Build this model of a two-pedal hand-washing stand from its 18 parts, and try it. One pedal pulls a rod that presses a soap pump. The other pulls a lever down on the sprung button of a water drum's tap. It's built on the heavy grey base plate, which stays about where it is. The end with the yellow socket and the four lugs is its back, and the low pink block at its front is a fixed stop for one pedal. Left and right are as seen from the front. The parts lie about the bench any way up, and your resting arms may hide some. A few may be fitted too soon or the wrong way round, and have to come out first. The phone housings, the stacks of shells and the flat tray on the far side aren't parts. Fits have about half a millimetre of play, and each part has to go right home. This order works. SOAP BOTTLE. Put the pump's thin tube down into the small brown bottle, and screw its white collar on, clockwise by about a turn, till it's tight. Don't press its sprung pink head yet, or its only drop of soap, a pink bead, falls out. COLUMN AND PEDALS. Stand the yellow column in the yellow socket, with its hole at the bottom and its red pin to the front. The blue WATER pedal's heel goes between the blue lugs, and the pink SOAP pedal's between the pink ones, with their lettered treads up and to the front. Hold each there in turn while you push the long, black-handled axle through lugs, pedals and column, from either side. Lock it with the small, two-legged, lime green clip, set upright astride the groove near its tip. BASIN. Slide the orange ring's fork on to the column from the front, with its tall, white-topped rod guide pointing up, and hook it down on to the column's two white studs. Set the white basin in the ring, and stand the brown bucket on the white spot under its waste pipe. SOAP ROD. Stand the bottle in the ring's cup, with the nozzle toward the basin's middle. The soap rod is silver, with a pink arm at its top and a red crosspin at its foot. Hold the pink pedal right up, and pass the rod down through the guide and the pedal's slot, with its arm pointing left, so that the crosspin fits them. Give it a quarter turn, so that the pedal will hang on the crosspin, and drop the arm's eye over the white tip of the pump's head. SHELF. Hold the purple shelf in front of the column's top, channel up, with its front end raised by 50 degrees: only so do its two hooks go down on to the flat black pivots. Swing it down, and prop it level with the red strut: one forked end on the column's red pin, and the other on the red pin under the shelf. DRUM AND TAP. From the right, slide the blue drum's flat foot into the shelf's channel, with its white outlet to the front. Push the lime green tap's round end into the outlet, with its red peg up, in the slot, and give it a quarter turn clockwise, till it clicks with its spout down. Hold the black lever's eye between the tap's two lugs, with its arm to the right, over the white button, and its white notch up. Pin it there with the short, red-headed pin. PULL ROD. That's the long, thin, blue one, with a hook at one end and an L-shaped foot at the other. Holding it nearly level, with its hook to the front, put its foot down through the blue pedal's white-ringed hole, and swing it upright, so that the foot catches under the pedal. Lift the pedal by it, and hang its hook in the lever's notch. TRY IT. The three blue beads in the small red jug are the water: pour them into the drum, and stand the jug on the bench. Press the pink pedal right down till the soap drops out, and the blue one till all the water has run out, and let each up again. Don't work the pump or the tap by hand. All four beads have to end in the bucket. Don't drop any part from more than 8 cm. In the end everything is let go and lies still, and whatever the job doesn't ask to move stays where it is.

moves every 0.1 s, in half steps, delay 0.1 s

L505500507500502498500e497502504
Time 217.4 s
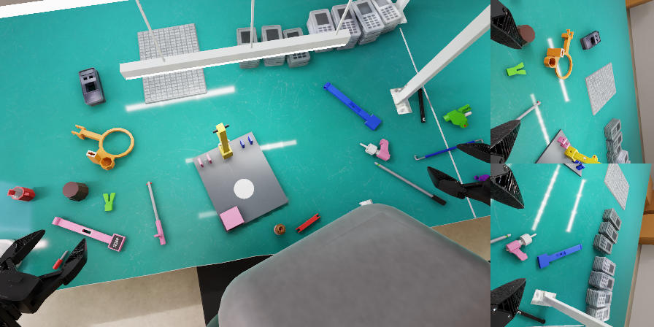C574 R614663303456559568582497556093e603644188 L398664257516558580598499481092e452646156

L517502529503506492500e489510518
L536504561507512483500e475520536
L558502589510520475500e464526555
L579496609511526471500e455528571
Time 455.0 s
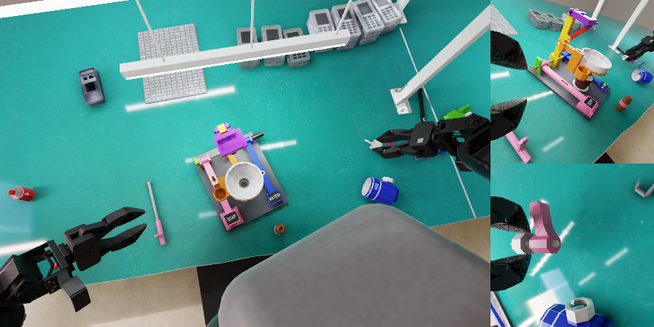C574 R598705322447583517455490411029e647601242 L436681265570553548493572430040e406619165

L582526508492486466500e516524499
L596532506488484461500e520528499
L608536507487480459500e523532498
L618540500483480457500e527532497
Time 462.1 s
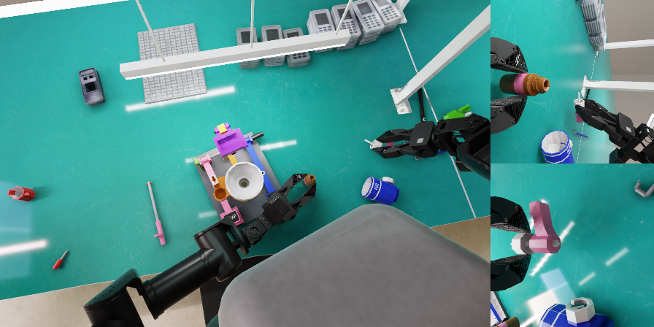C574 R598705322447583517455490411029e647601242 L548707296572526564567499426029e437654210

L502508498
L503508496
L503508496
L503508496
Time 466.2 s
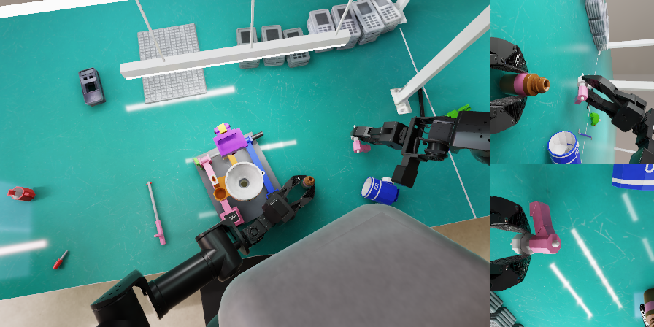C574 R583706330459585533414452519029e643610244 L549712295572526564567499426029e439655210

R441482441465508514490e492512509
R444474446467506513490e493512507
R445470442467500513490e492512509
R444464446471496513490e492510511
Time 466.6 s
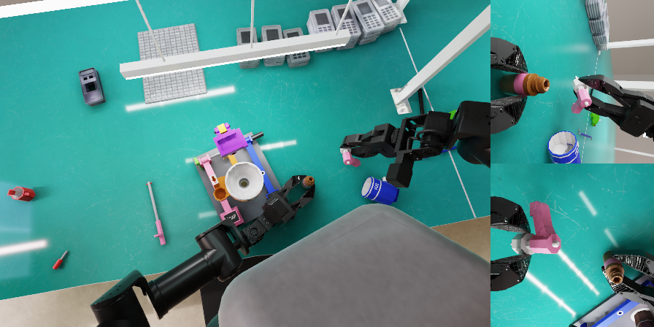C574 R572702317453588512420452536029e642612246 L549712295572526564567499426029e439655210

R454464451474496512490e492508509
R457462454476496512490e493508507
R462462459480494511490e495508505
R470464464484492509490e495506505
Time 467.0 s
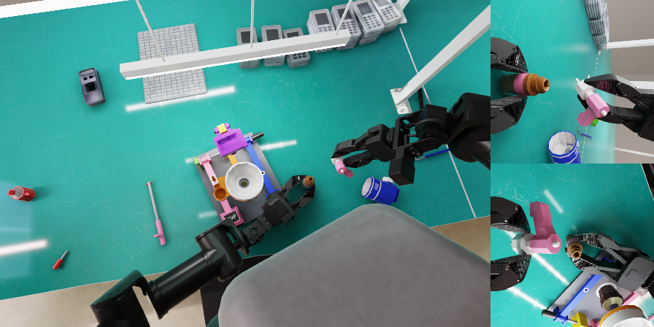C574 R563695306446584494423454543029e640614248 L549712295572526564567499426029e439655210

R473468471486494510490e495506505
R477474478488494508490e495504505
R485480483493496505490e497504504
R493488493e498502500
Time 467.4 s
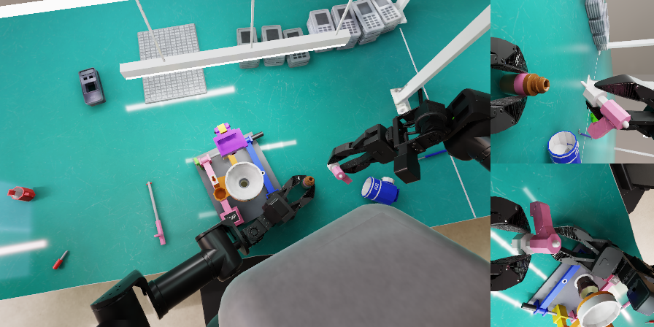C574 R558689301442580484423454544029e639615249 L549712295572526564567499426029e439655210

R494494497e500502500
hold
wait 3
R496502499493502503490e493508505
R490508500479510503490e484520511
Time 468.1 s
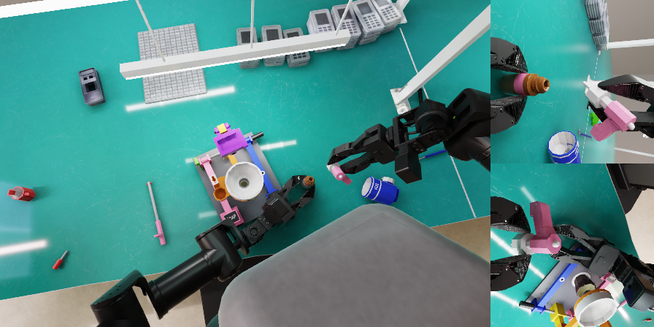C574 R558688300442580483423454544029e639615248 L549712295572526564567499426029e439655210

R482518501463518502490e474532522
R468518495449520501490e462538532
R462516485439516502490e454540541
R457504478435510503490e449536546
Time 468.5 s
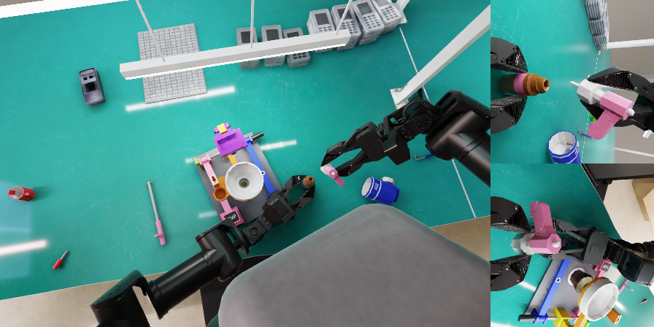C574 R553690298438570466431470566029e633622253 L549712295572526564567499426029e439655210

R460494475439504502490e452528544
R467486480453500502490e459518536
R480488488471498501490e476510524
R492496499490500498490e490502510
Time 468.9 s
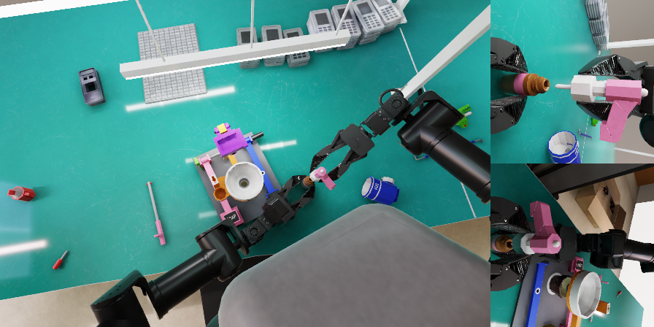C574 R545688293435551443433497574029e625627261 L549712295572526564567499426029e439655210

hold
hold
hold
hold
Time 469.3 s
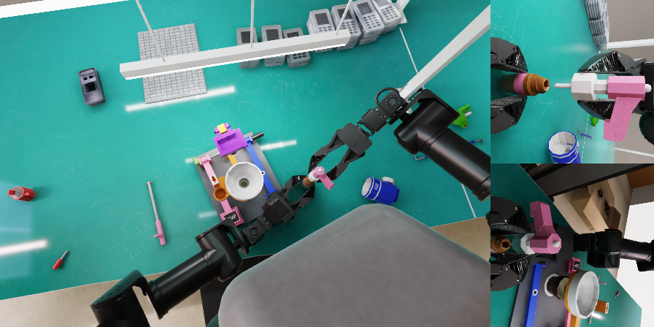C574 R545688293436550442433500574029e624627262 L549712295572526564567499426029e439655210

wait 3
R502510500
R502520500
R500516500
R499516496
R499518496
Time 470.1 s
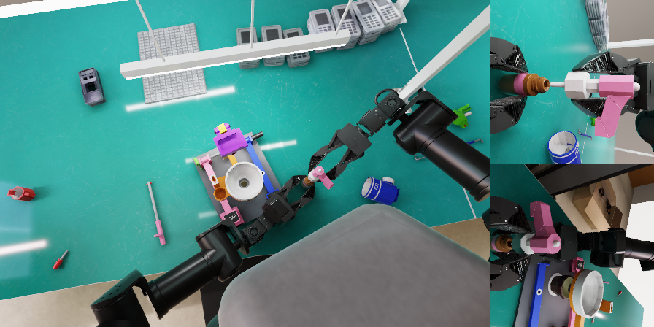C574 R545691293436551443433499574029e623628262 L549712295572526564567499426029e439655210

R501518496e492498511
R500518498498500502490e494496513
R502516500
R500514500
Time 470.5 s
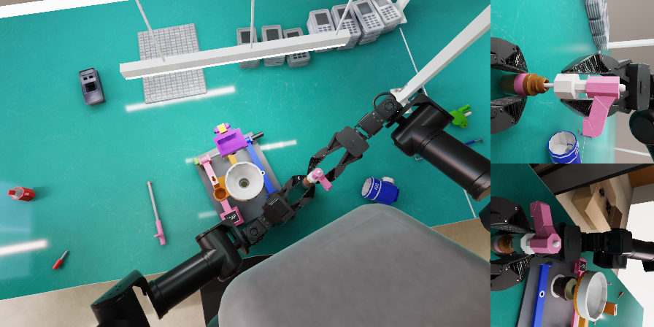C574 R545694293435550442433499574029e621629263 L549712295572526564567499426029e439655210

R498510500
R500510500
R500510498
R498510498
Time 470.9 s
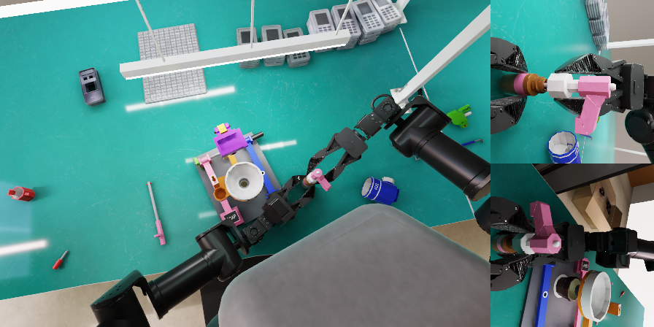C574 R545696293435550443433499575029e620629264 L549712295572526564567499426029e439655210

R498510498e494494511
R498510498e496494513
R504508501
R502508500
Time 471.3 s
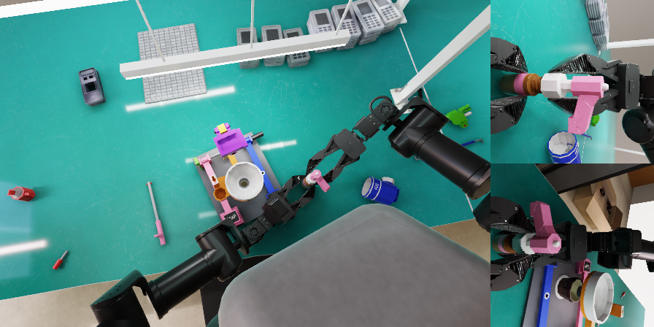C574 R545698293435550442433499574029e619629265 L549712295572526564567499426029e439655210

R498508500
R498508498
R500508498
R500510498
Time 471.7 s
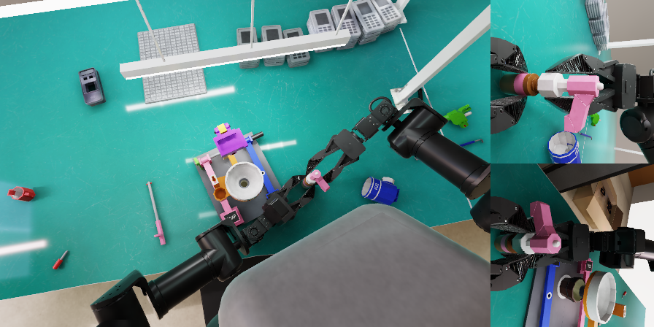C574 R545699293435550443433499575029e618630265 L549712295572526564567499426029e439655210

R498510498
R500508498e496494511
R500504500500516502490e526482492
R500502500500532500490
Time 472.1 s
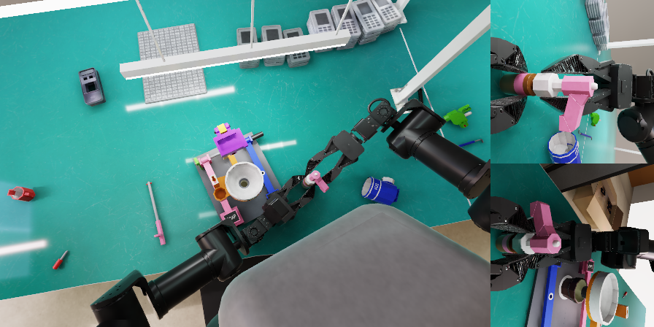C574 R545701293434550444435499576029e619629265 L549712296572526564567499426029e439655210

R500500498498536500490
R503498496498536500490
R501498496500538500490
R503498496500538500490
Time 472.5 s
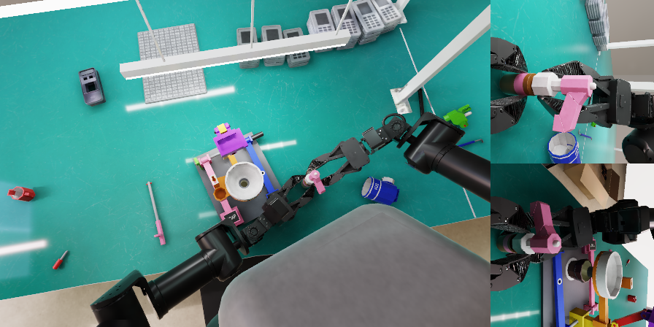C574 R545701294421550463457499590029e630623258 L548712296572526565567499426030e439655210

R503498496498536502490
R500500498498536502490
R500500498498538500490
R502498498500538500490
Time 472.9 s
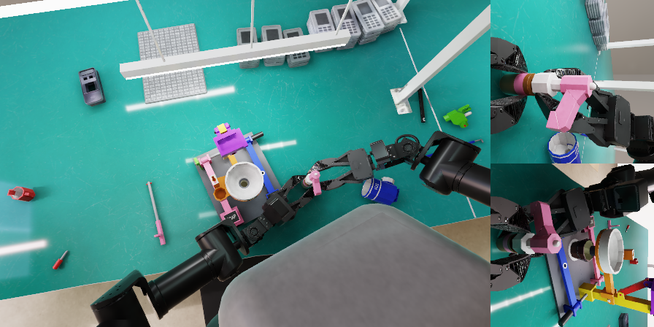C574 R545701294414549486484499599029e638616251 L549712296572526564567499426030e439655210

R501498496500520500490
R501500496
hold
hold
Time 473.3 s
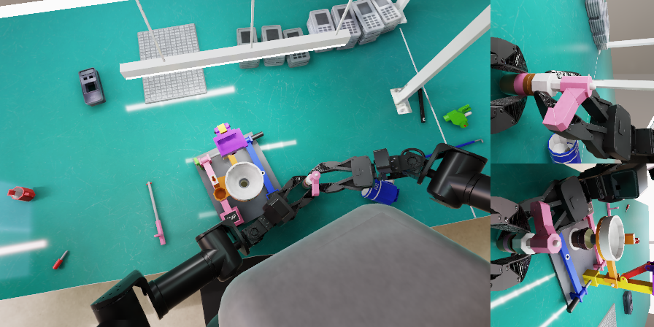C574 R545701294413550497496499600029e641611248 L549712295572526564567499425030e439655210

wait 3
R500498500500516500490
R500500502500534500490
R503500496498538500490
R503500496498538500490
R503500496498538500490
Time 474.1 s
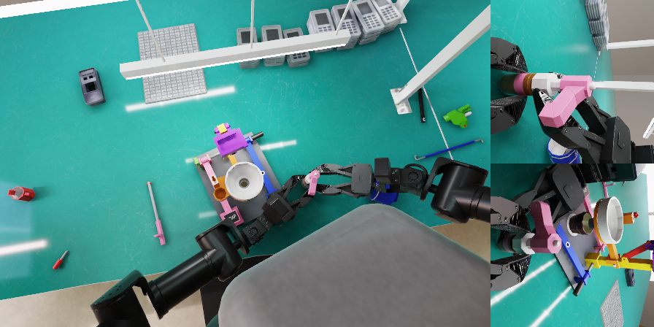C574 R545701295415550517519499598029e644608245 L549712296572526565567499426030e439655210

R503500496498538502490
R503500496500538500490
R501500496500538500490
R501500496498536500490
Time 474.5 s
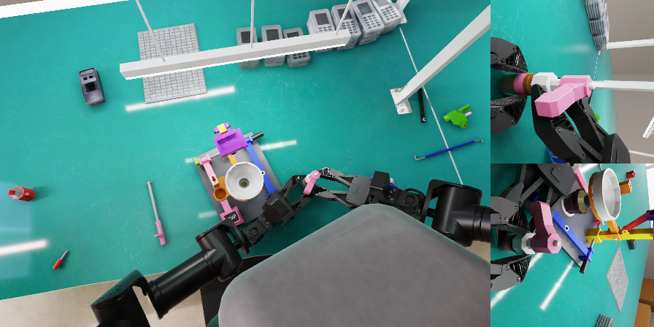C574 R545701295423549541546499589029e645606242 L549712295572526564567499426030e439655210

R500500498498536502490
R500500498500538502490
R500500498500540500490
R500500498500538500490
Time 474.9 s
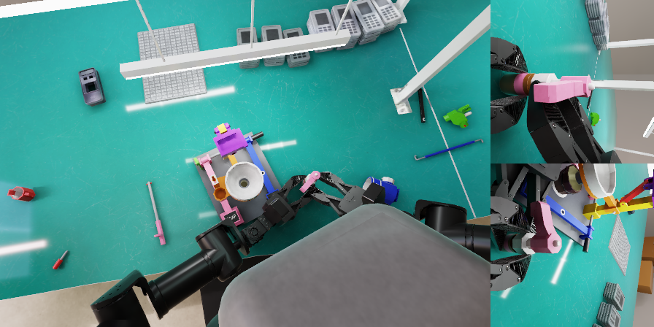C574 R546701296437549560569499572029e645609240 L549712295572526564567499426030e439655210

R500500498500536500490
R500500498500538500490
R500500498500538502490
R500500498500538502490
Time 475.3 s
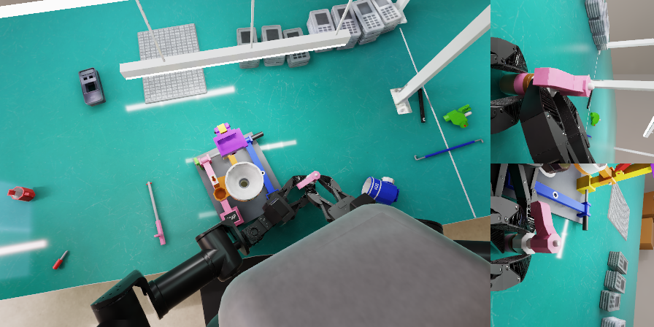C574 R546702296457549575587499550029e641618236 L549712295572526564567499425030e439655210

R500500498500538500490
R498498500500538500490
R498498500500538500490
R500498500500538500490
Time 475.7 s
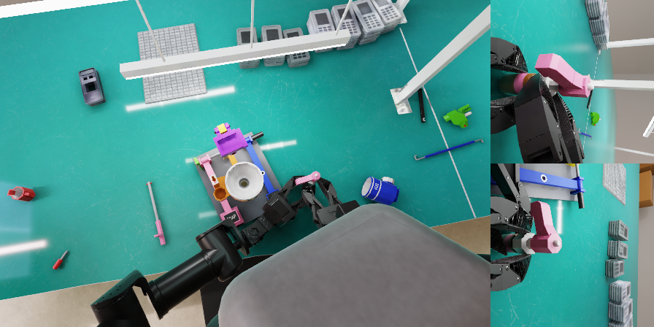C574 R547702296480550584597499523029e635629232 L549712295572526564567499425030e439655210

R500498500500538502490
R498498500502522502490
Re489512484
hold
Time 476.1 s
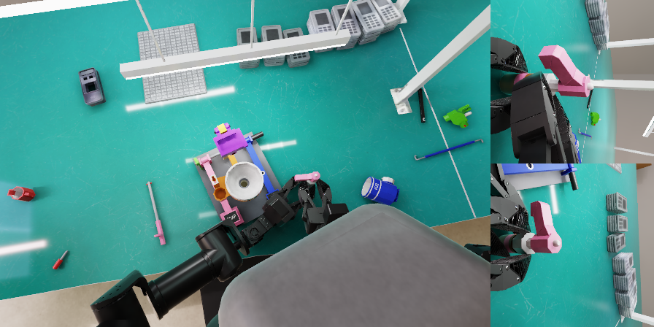C574 R547702296497550587600500503029e628638228 L549712295572526564567499425030e439655209

hold
hold
hold
R500500500500500500516
R500500500500500500516
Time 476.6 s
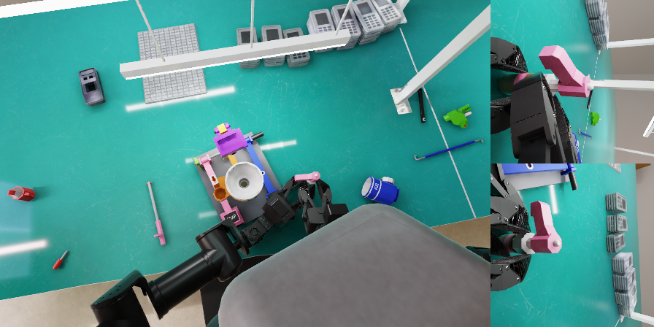C574 R547702296497550587600500503029e627638227 L549712295572526564567499425030e439655209

R500502500500500500513
R500502500500500500506
hold
hold
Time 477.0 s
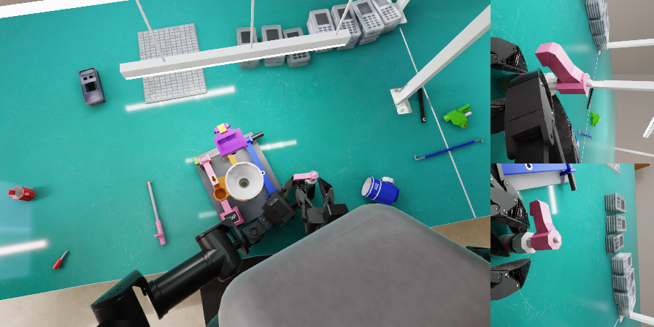C574 R547702296497549587600500503043e627638227 L549712295572526564567499426030e439655210

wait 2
R501494482e503496494
R502476454e511490484
R499470445e513488482
R498486467e508492489
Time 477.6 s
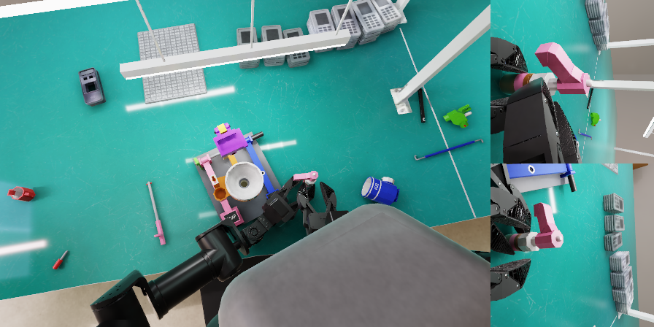C574 R547699291498549587600500503043e628638225 L549712295572526564567499426030e439655210

R500496490
hold
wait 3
R503492507507492497500e511488504
R505472517520468487500e538458517
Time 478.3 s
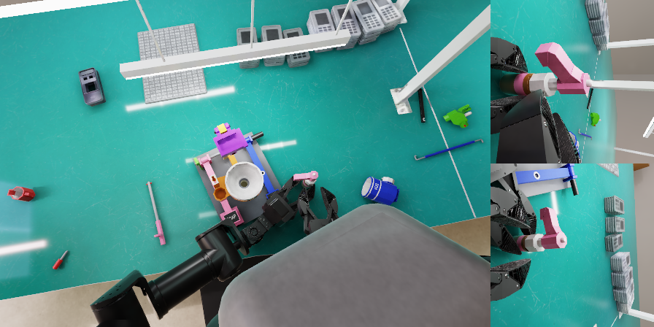C574 R547697288496548587600500504043e630635225 L549712295572526564567499426030e439655210

R505454517536440478500e564420529
R503450496540420468500e572392539
R502468464535414461500e566382544
R503486446525422462500e546394538
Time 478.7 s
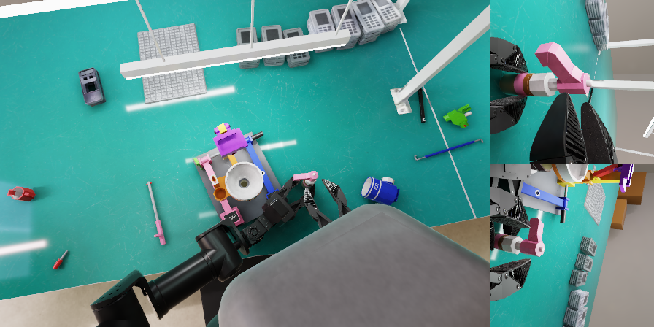C574 R545688289461530587586477547043e641621230 L549712295572526564567499426030e439655210

R506500454513448474500e526428525
R507502481506480489500e508472510
R501500496
hold
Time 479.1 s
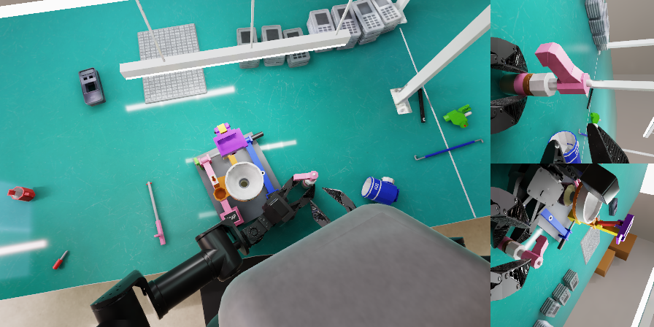C574 R546687282440530574563460567043e646607235 L549712295572526564567499426030e439655210

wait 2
R496500501e500502500
R482494509503494505500e497508504
R464484520508484510500e494514509
R450476532514476513500e489520514
R437468536520468514500e486526520
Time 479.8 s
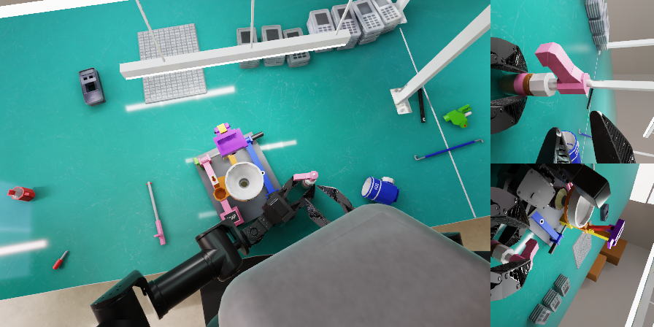C574 R541685283433524570559461570043e645609236 L549712295572526564567499426030e439655210

R427460534524460512500e483528528
R426454530529454511500e479528537
R425452522533446508500e474528546
R431456514536440502500e470526554
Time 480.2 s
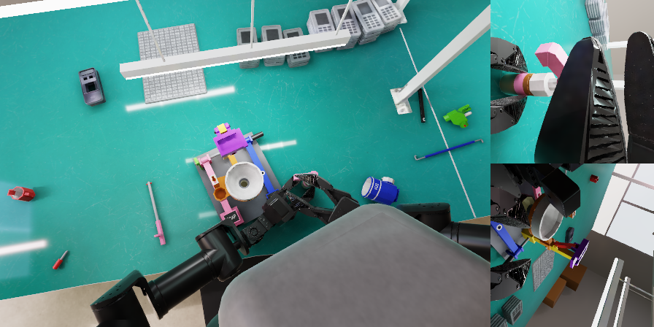C574 R525677287412507547539453579043e641615242 L549712295572526564567499426030e439655210

R444462507539438497500e467520561
R459474501542436489500e464512569
R478488500545436483500e459504574
R498500510548438478500e456496578
